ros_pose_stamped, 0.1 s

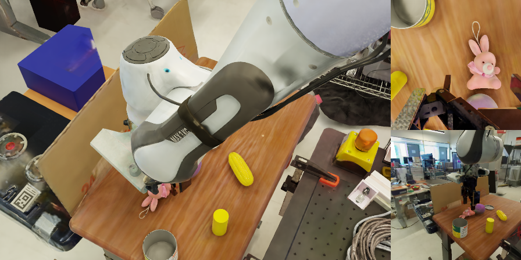R 577 100 67, -1 1 -100, 98 -21 -1, 78. Camera 283 453 797, 32 -53 -78, -85 -52 0
pose: {position: {x: 0.5771, y: 0.0997, z: 0.0666}, orientation: {x: -0.779, y: -0.627, z: 0.001, w: 0.006}}
gripper: {position: 0.0780}

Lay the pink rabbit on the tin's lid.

pose: {position: {x: 0.5906, y: 0.1019, z: 0.0574}, orientation: {x: -0.784, y: -0.621, z: 0.001, w: 0.001}}
gripper: {position: 0.0775}
